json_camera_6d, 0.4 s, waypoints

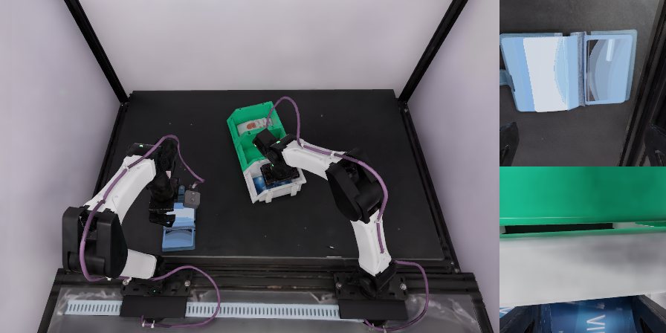R 102 39 1067, 7 33 94, 96 -29 3, 61. L -235 130 926, 2 63 77, 4 77 -64, 86. Camera 970, -2 -51 -86
{"right": {"position": [0.102, 0.039, 1.067], "rotation": [-0.283, -0.900, 0.333, 0.957, -0.289, 0.031], "gripper": 0.061}, "left": {"position": [-0.235, 0.130, 0.926], "rotation": [0.999, -0.047, 0.007, 0.041, 0.771, -0.635], "gripper": 0.086}}

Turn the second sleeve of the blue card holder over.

{"right": {"position": [0.102, 0.037, 1.064], "rotation": [-0.278, -0.902, 0.330, 0.961, -0.260, 0.099], "gripper": 0.061}, "left": {"position": [-0.235, 0.130, 0.926], "rotation": [0.999, -0.046, 0.008, 0.041, 0.771, -0.636], "gripper": 0.087}}
